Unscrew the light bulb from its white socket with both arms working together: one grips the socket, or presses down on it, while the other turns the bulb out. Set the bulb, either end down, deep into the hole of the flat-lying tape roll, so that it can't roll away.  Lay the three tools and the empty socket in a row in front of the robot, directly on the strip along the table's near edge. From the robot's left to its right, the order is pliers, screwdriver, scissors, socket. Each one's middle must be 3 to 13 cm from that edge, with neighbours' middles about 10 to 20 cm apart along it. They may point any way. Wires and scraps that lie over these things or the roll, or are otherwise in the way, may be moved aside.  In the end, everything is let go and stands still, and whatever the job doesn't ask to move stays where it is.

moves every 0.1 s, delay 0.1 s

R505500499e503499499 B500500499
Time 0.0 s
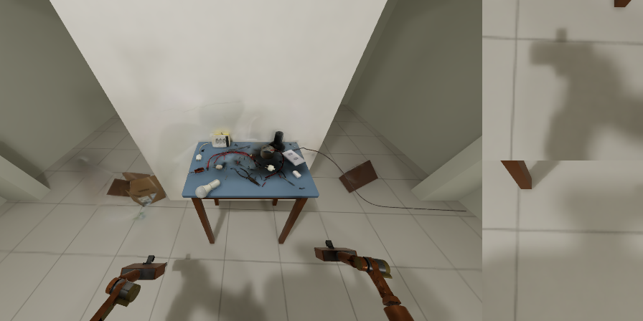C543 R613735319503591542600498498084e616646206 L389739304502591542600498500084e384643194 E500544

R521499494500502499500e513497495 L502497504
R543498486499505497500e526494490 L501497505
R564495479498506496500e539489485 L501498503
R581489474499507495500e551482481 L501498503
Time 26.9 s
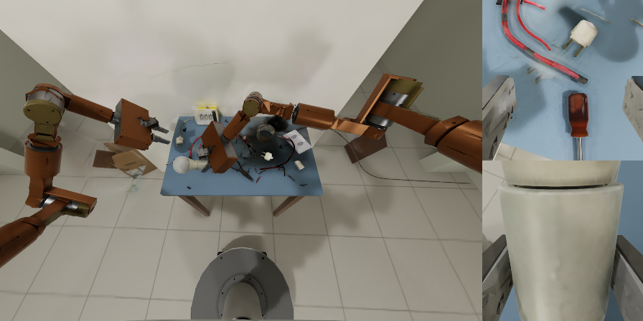C562 R463631318436574479468499595035e592581324 L429620343555581520533500406044e350620284 E500562

R509494507498508505490e521509498
R503500503e505506498
hold
hold
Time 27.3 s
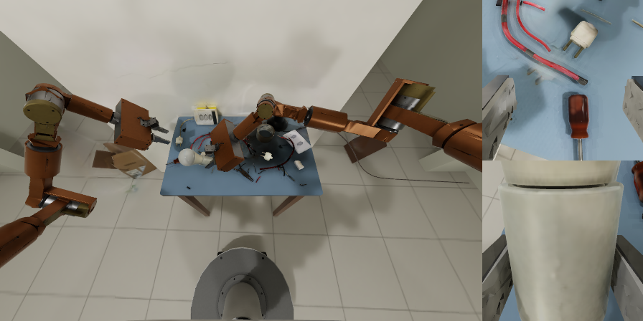C562 R466630320432571482475500597035e601582324 L429620343555581520533500406044e350620283 E500562

hold
R519501514e516496502
R560503540500500499490e552487504
R590501558e576480501
R575497546e563482497
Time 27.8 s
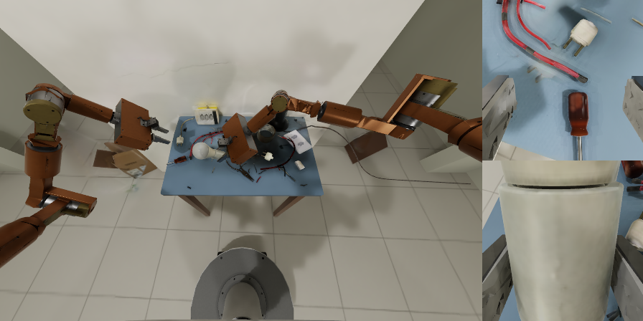C562 R487630333432571482474500597035e613579324 L429620343555581520533500406044e350620284 E500562

R534498520e528491497
R506499503
hold
hold
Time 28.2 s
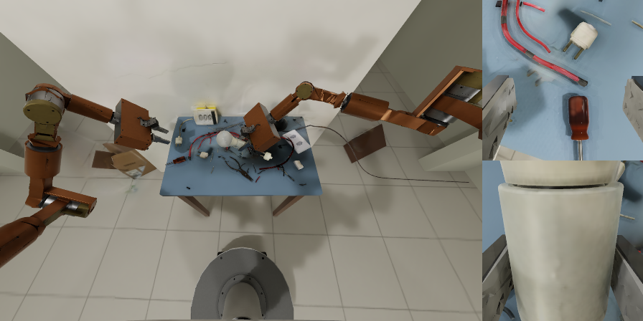C562 R496630339432571482476500597035e625576324 L429620343555581520533500406044e350619285 E500562

hold
L505497501502502501500e500497504
L517489504508509501500e499490512
L532480506516518501500e498482520
L545474504522525503500e498474528
L552472500526530504500e497466533
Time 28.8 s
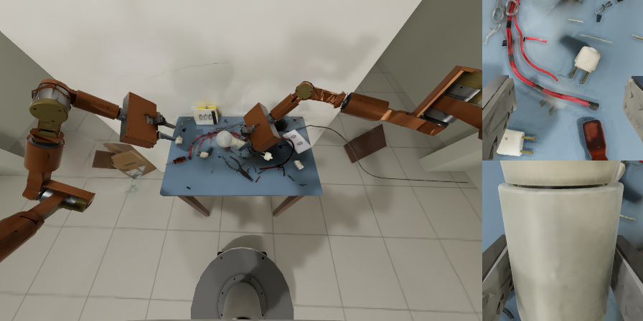C562 R496630339432571483475500597035e625576324 L442614345558578523508523403044e349612292 E500562

L554473495528533504500e496461533
L552478489528534505500e496457532
L546484485527533505500e496456529
L538491484524531505500e496457524
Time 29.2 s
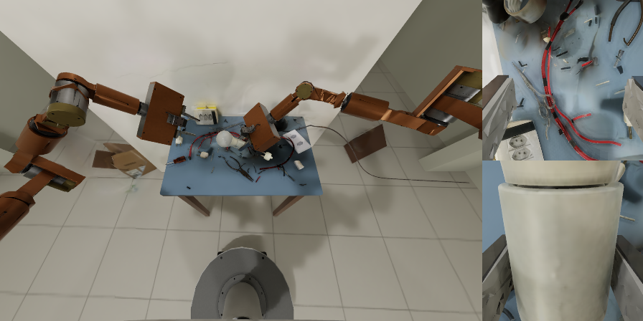C562 R496630339432571483476500597035e625576324 L465604340565572523459559430044e348596305 E500562

L530496484521528505500e496460520
L521499487517522504500e496466515
L513501490512516502500e496475509
L507501494507509501500e497486505
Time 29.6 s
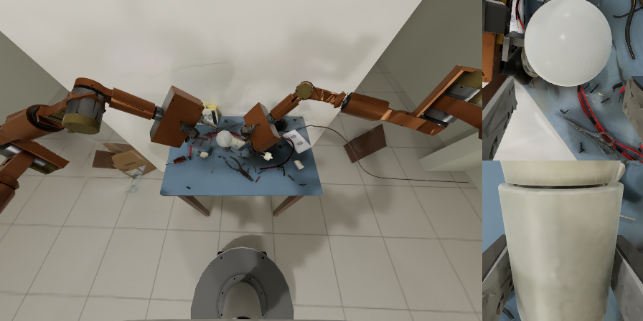C562 R496630339432571483475500597035e625576324 L475604334569571518437570466044e347583312 E500562

L502501499503503501500e500495502
hold
hold
hold
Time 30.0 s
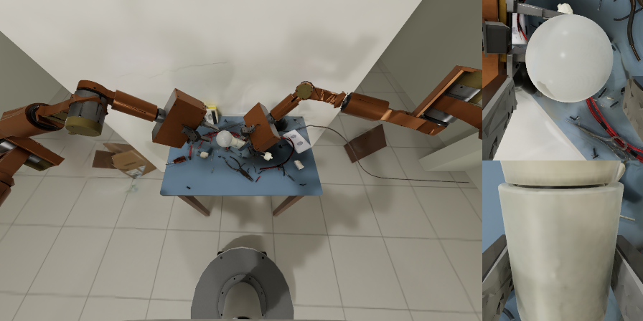C562 R496630339432571483475500597035e625576324 L476604333569571518436570470044e347580313 E500562

hold
L504504501504504501536
L507507502508509502536
L508508502509510502515
L508509502509509502500
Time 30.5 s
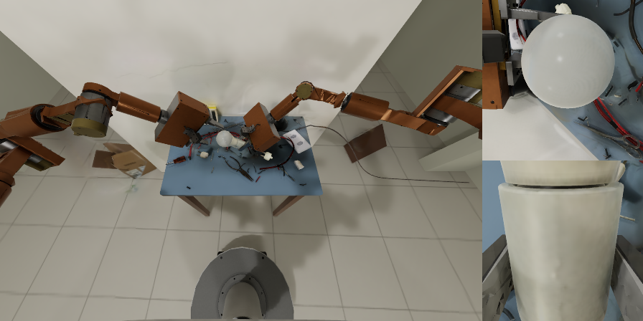C562 R496630339432571483475500597035e625576324 L478607334569570517431571484080e348581313 E500562

L505506501505505502500e507509500
L504505501504505502500e507510500
L506506501506507501500
L505505501506506501500
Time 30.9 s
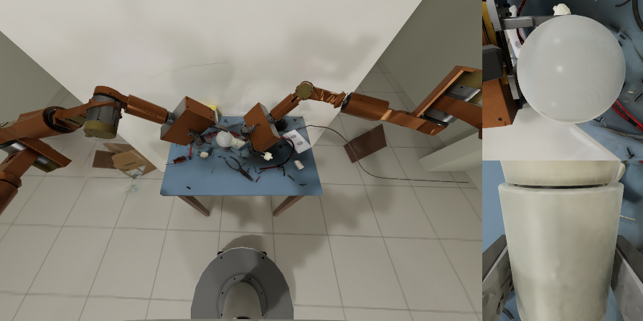C562 R496630339432571483475500597035e625576324 L480609334569570517429570498080e350582314 E500562

L505505501506505502500
L505505501505505502500
L504505501505505501500
L503504502504504501500e504509498
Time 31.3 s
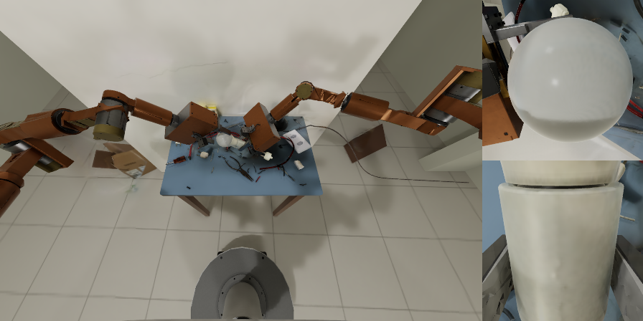C562 R496630339432571483475500597035e625576324 L482611335569571518427568510080e352584314 E500562

L503504501e506511498
L504504500
L503504501
L503503501
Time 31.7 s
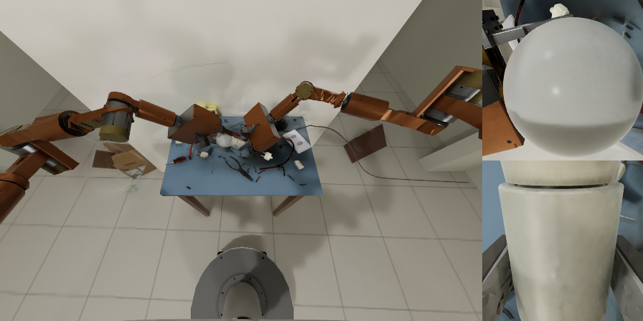C562 R496630339432571483475500597035e625576324 L483612335568571518427567512080e354586314 E500562

L503502500
L502502500
L501502501e503509497
L501502501e504510497
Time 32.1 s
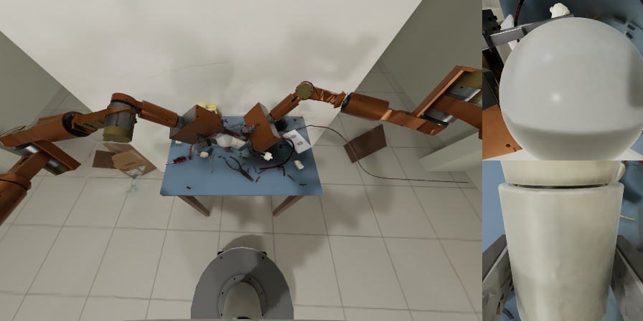C562 R496630339432571483475500597035e625576324 L484613336568571518427567512080e355587314 E500562

L502502500
L502502500
L502502500
L501501500500500500472
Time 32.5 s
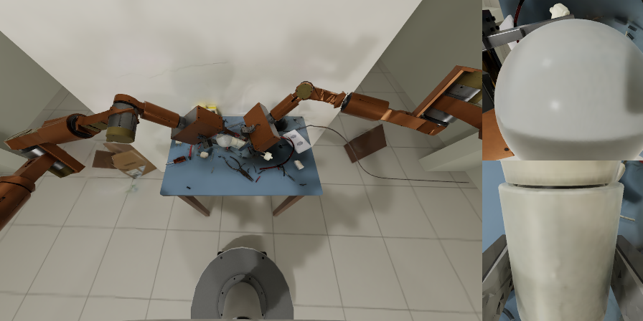C562 R496630339432571483475500597035e625576324 L485614336568571518427567512080e356589313 E500562

L500500500500500500472
L500500500500500500492
L500500501500500500494
L500500500500500500494
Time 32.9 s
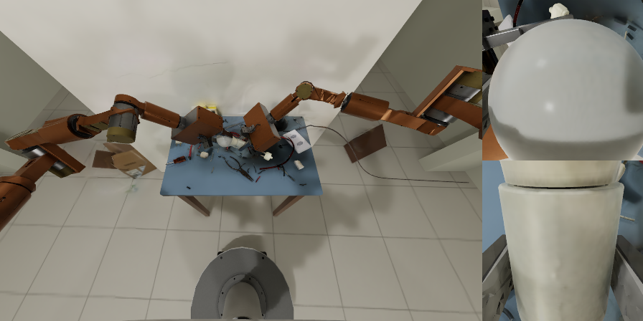C562 R496630339432571483475500597035e625576324 L485614336568571518427567512057e356590313 E500562

L500500500500500500495
L500500500484484495505
L499500500468467491500
L499500499465464491500e513528490
